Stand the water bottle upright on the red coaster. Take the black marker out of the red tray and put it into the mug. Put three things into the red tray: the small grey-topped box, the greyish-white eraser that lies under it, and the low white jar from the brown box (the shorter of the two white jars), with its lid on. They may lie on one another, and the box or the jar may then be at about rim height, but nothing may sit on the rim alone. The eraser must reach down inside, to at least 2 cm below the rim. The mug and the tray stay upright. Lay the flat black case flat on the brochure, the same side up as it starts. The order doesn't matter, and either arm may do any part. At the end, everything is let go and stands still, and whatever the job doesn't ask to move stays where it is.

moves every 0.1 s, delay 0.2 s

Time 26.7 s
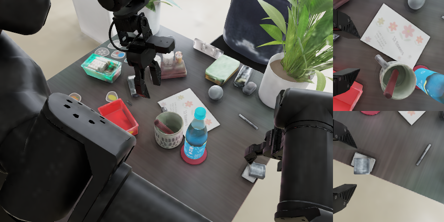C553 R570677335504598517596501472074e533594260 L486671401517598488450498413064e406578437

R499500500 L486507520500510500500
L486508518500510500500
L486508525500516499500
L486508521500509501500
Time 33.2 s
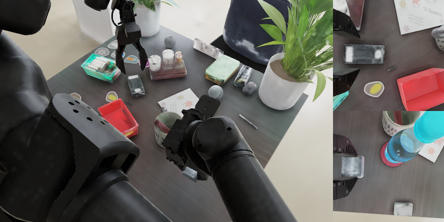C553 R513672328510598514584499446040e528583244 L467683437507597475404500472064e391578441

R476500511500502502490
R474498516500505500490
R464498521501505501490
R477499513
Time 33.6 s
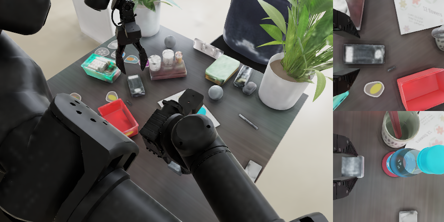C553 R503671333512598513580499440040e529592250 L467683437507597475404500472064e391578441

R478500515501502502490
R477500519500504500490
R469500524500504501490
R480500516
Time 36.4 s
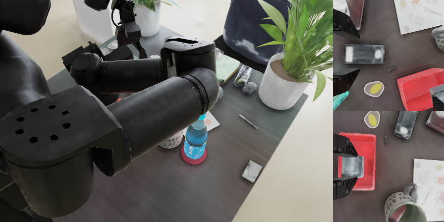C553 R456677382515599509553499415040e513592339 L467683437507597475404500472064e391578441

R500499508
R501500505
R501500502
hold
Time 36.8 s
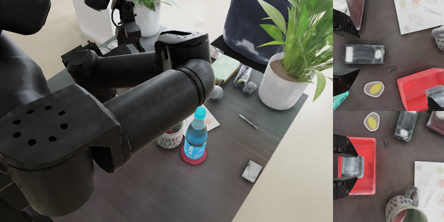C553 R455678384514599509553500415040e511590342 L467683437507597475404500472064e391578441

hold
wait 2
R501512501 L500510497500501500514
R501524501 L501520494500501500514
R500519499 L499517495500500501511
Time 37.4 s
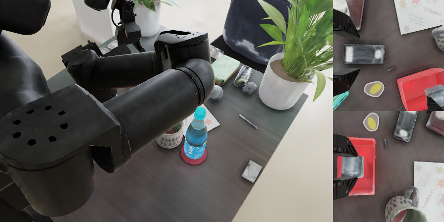C553 R455679385514598510553501415040e511591342 L467683437508597475404501472067e392579440

R499516499 L499514496
R499517501 L501515497
R500519499 L499517495
R499514499 L499513496
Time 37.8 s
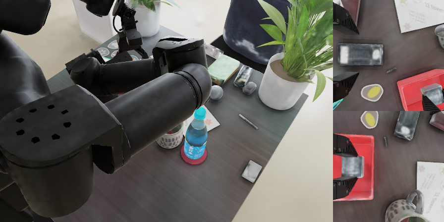C553 R455687385514599509553500415040e510594341 L468690435507597476404500472078e394581440

R499511499 L500510497
R499510500 L500509498
R500509500 L500508498
R500507500 L500507498
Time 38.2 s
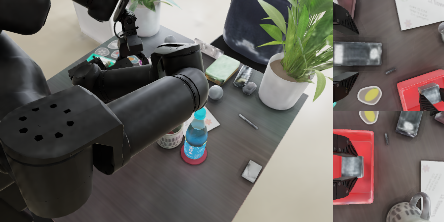C553 R455691385515599509553500415040e509597341 L468694434507597475404500472078e395583440

R499507500e499511496 L500507498
R499507500e499512496 L500507498
R499508499 L500507498
R500504500 L500505499
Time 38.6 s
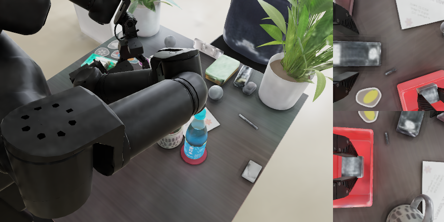C553 R455695384515598509553500415040e508599340 L468696433507597475404500472078e396585439

L499503499
hold
hold
hold
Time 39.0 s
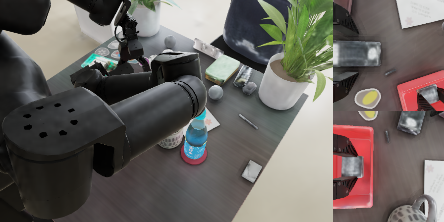C553 R455696385515599509553500415040e508601340 L468697433507597475404500472078e397585439

hold
R500500500500500500517 L500501500500500500460
R500500500500500500517 L500501500500500500460
R500500500500500500515 L500500500500500500460
R500500500500500500507 L500500500500500500460
L500500500500500500460
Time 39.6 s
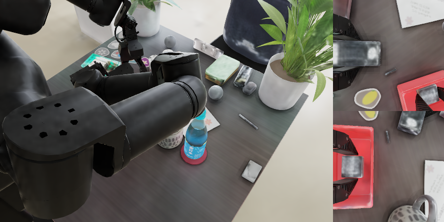C553 R455696384514599509553500415054e508601340 L468698433507597475404500472053e397585439

L500500500500500500460
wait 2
R500485500
R500470500
R500474503
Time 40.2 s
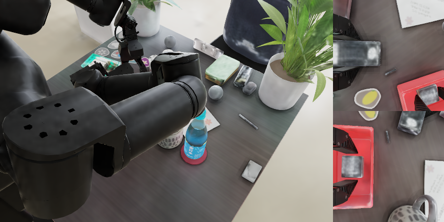C553 R455694384515599508553499415056e509600340 L468698433507597475404500472053e397585439

R501474500
R503468494
R503462496
R503476498
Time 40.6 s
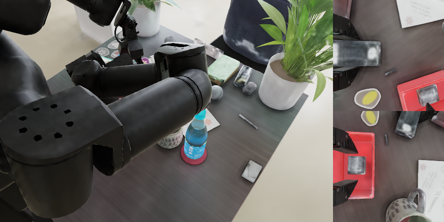C553 R456682383515599509553500415056e511594340 L468698433507597475404500472053e397585439

R508485488501499500500
R515488475500498500500e517478490
R519488470500497500500e521473486
R514491482
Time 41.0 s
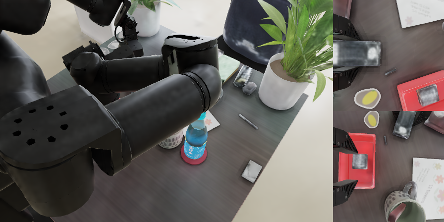C553 R459675378514599509554500416056e516588337 L468698433507597475404500472053e397585439

R514495480500498499500
R517495474500497500500
R521495469499497500500
R515497480e511482488
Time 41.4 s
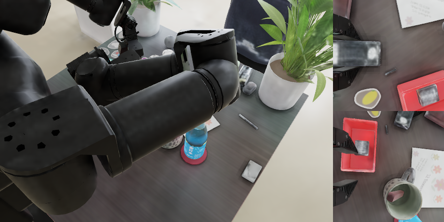C553 R465672368514598510557501418056e523581332 L468698433507597475404500472053e397585439

R516497481500498499500e510480487
R522495477
R525497471500498500500
R516498480
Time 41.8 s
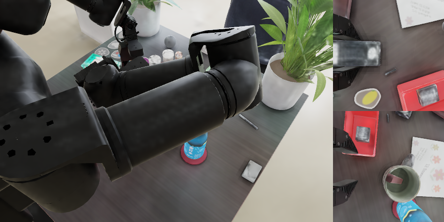C553 R472671359514598511560500420056e529576323 L468698433507597475404500472053e397585439

R518498481499498500500 L500490500
R522498478500497500500 L500480500
R528498474500498499500 L503474501
R519499481 L503482501
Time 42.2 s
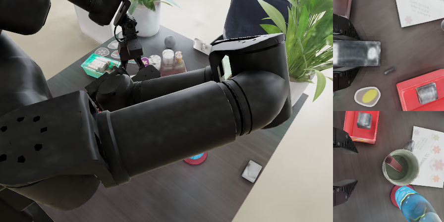C553 R480670351513599511563501422056e535570311 L467694433507597475404499472053e396584439

R519499482500498500500 L509481498
R524499479500497500500 L515475495
R530498475499498499500 L521469494500499499490
R520498484e503499455 L516478497
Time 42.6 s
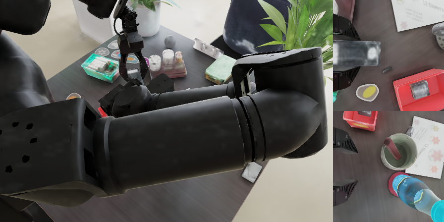C553 R489670342512599512566500425056e539566295 L470686432506597475404499472053e396579440

R520498485500499500500e500504449 L521488495500498499490
R525500481 L529493491500497500490
R532500479501499500500 L535493489500497499490
R522499487 L523495494
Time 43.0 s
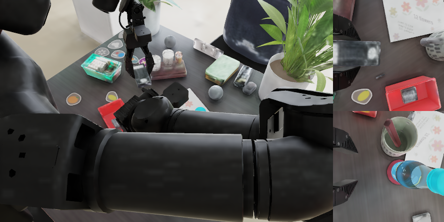C553 R498670334512599511569500428056e539564274 L478680429507597476405499469053e400577439

R524499490501500499500 L523497493500498499490
R530501489501498499500 L529498489500496500490
R535501487501499500500e474542441 L535497485500497500490
R525499493e479538459 L523498491
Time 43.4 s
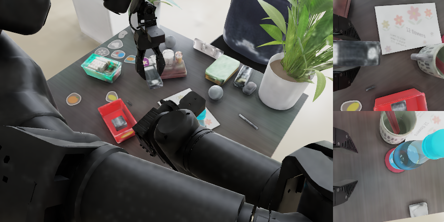C553 R508671327512599512572500430056e533568254 L489680425508597476406499465053e409577436

R526500499502500500500 L521499489499498499490
R533502498501497499500 L526500485499496499490
R539502498 L532499480500496499490
R527500499501500499500e497502496 L521499487
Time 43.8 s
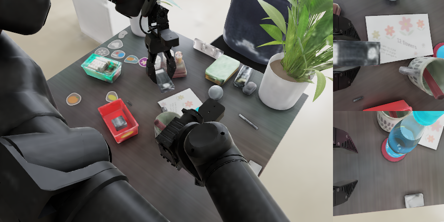C553 R517672324511599512574500433056e527578241 L497680421509597476408499462053e417578432

R527501502501499499500e504490504 L519500485500498500490
R531506501499497500500 L523502481500497500490
R537507501 L528501474499497499490
R526503502 L518500484
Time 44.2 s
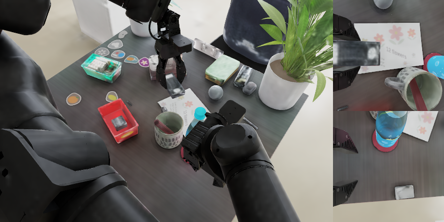C553 R530673324510599514576501435056e526579240 L508680413510597477409499458053e425580427

R525503505500498499500 L516503485500497499490
R530505510500497500500 L519507482500496500490e512514488
R537506510500498499500 L521508475499497500490e515518484
R526504506 L515504483498497499490
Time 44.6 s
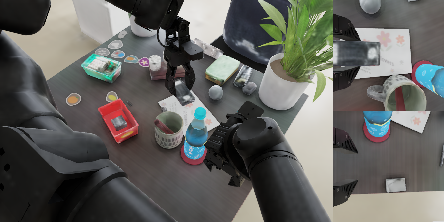C553 R542676326510599514578501437056e530574245 L515682406511597479411500454053e431583422

R524504507499499499500 L510507490
R526506512500498500500 L508512494
R529505512 L507514491
R524505509499499499500 L506512494
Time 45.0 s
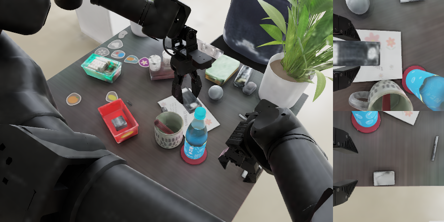C553 R553678330510598514579501439056e534569254 L520686401512597478412500452053e435588417

R515502506 L504506497
R512501505 L502507499
R511502506500499500500 L502509499e499514497
R512501506 L500510498e498516497
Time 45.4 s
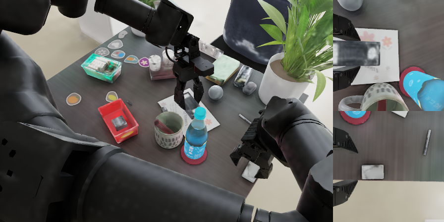C553 R559680332510599514580500440056e536565261 L522690400513597477412500452053e437592414

R510501505 L501507495
R508501504 L502505499
R507501504501499499500 L502504499
R507500504 L502504498
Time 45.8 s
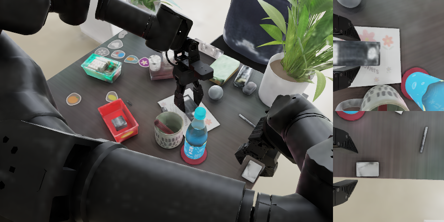C553 R563680334510599513580500440056e537565264 L522694399512597478412500452053e437596413

R506500504 L501504498
R506500504 L501504499
R504500503 L501502500
R502499503 Le498506500
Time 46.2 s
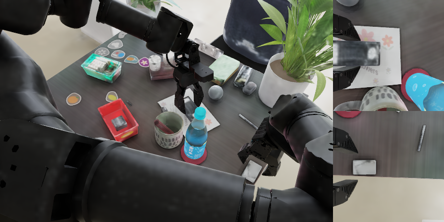C553 R566681335510598514581500441056e538565266 L522696399513597477412500452053e438597412

R501499503 Le498505500
R501499503 L500499497
R501499502 L500499498
R501499502
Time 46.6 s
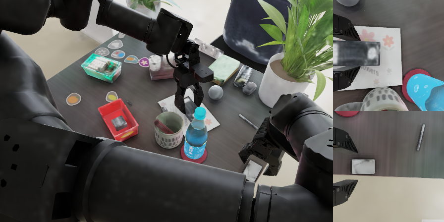C553 R566681335510598514581500441056e538564266 L522696399512597478412500452053e437598412

hold
hold
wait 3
R500500500500499500511 L500500500500500500520
R500500500500499500511 L500500500500500500520
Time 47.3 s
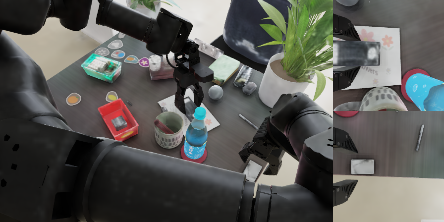C553 R566681335510598514581500441056e538564266 L522696399513597477412500452053e437598412

R500500500499500500509 L500500500500500500518
R500500500 L500501500500500500508
R499500499
hold
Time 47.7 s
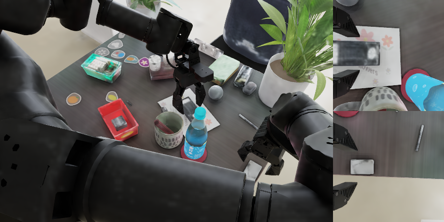C553 R566681336510598514581500441067e538564267 L522696399513597477412500452072e437598412

hold
hold
L499485502
L498470504
L501473505
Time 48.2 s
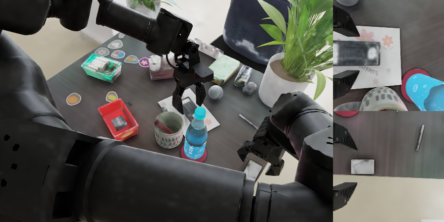C553 R566681335510598514581500441067e538564267 L521695399512597477412499452072e436597413

L497475507
L491472510
L492465516
L496477508
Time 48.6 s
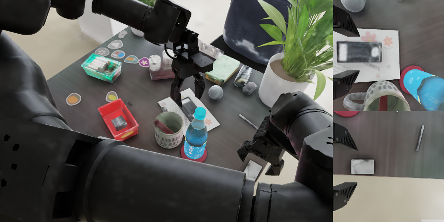C553 R566681335510598514581500441067e538564267 L519683402512597477413500451072e433591419

L493485511499494498500
L487487515498488497500
L485487523498484495500
L485489519497483494500
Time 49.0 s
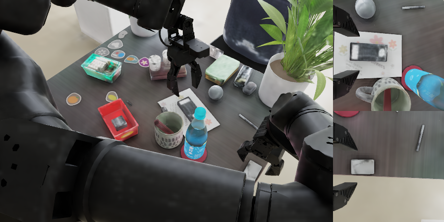C553 R566681335510598514581500441067e538564267 L515676408517596477418501443072e426586426

L480493522497483495500
L478496523497484496500
L485498515498490497500
L485497515498490497500
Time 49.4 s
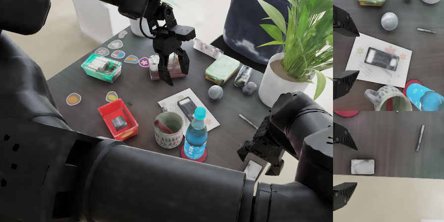C553 R566681335510598514581500441067e538564267 L509673417528594479432504426072e413586434

L481496521497486496500
L484498519498489497500
L485498516498490497500
L481497520498486495500
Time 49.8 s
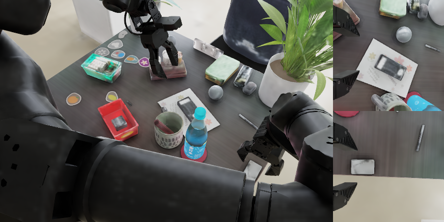C553 R566681335510598514581500441067e538564267 L502672426537591483448505415072e399588438

L484499520499489497500
L485498516498490497500
L482496521497486496500
L483499520498489497500
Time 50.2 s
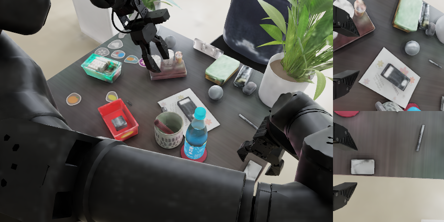C553 R566681335510598514581500441067e538564267 L496671433544589487462505408072e389590440

R501510502 L485498517498490497500
R502519503 L482497520497487496500
R502517501 L484498519499489497500
R502515500 L487499514499491497500
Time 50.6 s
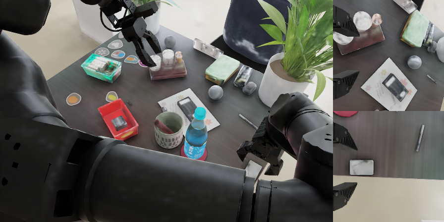C553 R566684336510598514581500441067e538565269 L488670443551586493482503402072e377591440

R503515502 L489497513498491497500
R503515502 L487499516498491498500
R503512502 L491498511499493498500
R502507502 L493500507499496499500
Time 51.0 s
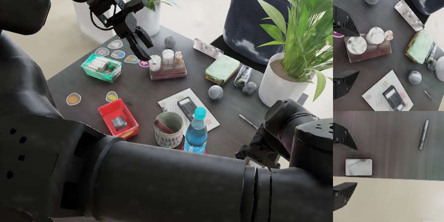C553 R567690337510599514581500441067e539567272 L483669449555584499495502400072e369591439

R502507502 L495499505499497499500
R502507502 L495499506500496499500
R502507501 L495499506500497499500
R502507502 L496500504499498499500
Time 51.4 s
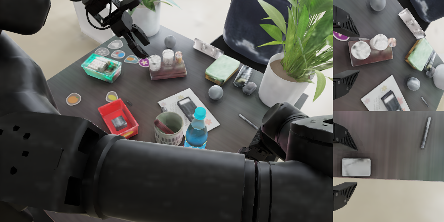C553 R567693337510599513581500441067e540568275 L481669453556583502501501400072e366591438

R502507503 L496500504499497499500
R502506502 L495500505500496499500
R502505502 L496499504
R502503502 L498499501
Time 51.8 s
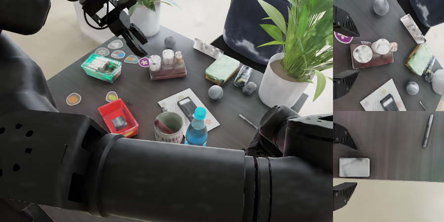C553 R567696337510599513581500441067e540570276 L479669455557582504506500400072e364591438

R502501501e500504497
R502500501e500504496
hold
hold
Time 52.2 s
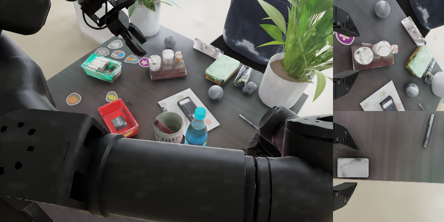C553 R567697338510599514581500442067e540570276 L479669455557582504506500400072e363591438

R502499500
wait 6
R500500500500500500460
R500500500500500500460
R500500500500500500460
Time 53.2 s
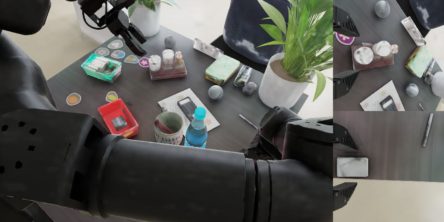C553 R568697338510598514581500441059e540571276 L479669455557582504506500400072e363591438

R500500500500500500460
R500500500500500500460
R500500500500500500460
R500500500500500500460
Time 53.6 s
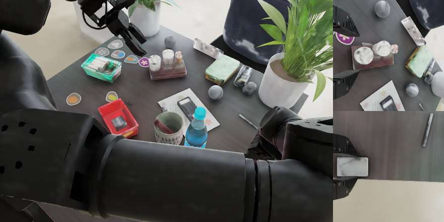C553 R568697338510598514581500441040e540571275 L479669455557582504506500400072e363591438

R498485499
R497470499
R481465496501501500490
R466468490502502500490
R459479488502502502490
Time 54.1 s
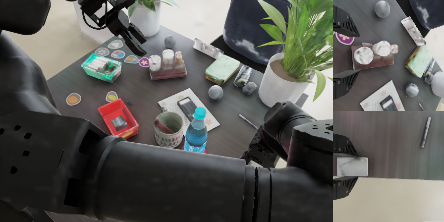C553 R565688336512599513580498440040e538569269 L479669455557582504506500400072e363591438

R463487489501502501490
R465491488500502501490e489514469
R464492489501502501490e488516470
R463492490501502501490
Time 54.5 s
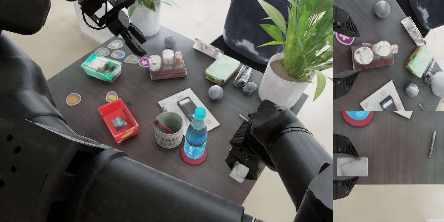C553 R551681330512599512578499438040e534570255 L479669455557582504506500400072e363591438

R462492490501502501490
R463492493501502501490
R461493496501502501490
R462493498501502501490
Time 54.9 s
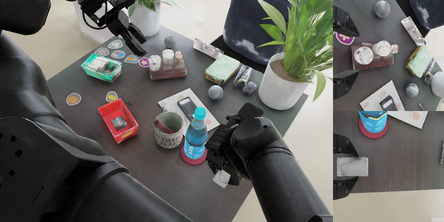C553 R537678325512598512576499435040e530575245 L479669455557582504506500400072e363591438

R460494500500502502490
R460495504500502501490
R460496505500502501490
R460497507500502501490
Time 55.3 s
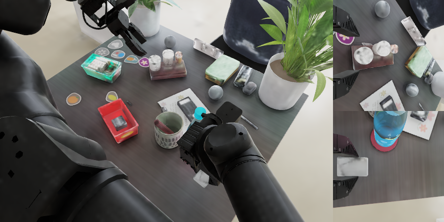C553 R523675326513598513573499432040e529577244 L479669455557582504506500400072e363591438

R462497511500502501490
R461497512499502501490
R463498514e517500541
R463499516499501501490e515506546
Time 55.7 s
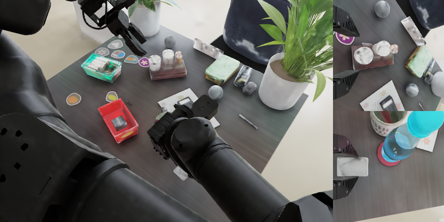C553 R509673331514598513569500427040e534575254 L479669455557582504506500400072e363591438

R463500518500502502490
R464500519500501502490
R467500521500501501490
R467500522500501501490
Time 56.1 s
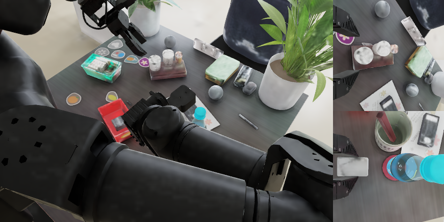C553 R497672339514598512566500425040e539577274 L479669455557582504506500400072e363591438

R467500523499502501490
R469501524499503501490
R470502525500502501490
R471503525500502501490
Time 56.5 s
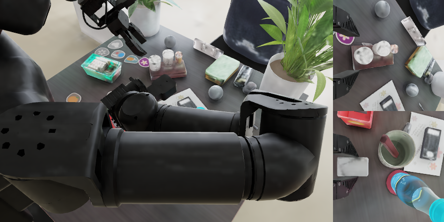C553 R485672348514598511562499422040e538581297 L479669455557582504506500400072e363591438

R472503526500502500490e481503552
R473503527500502500490e479499551
R475502529501502500490
R476503530
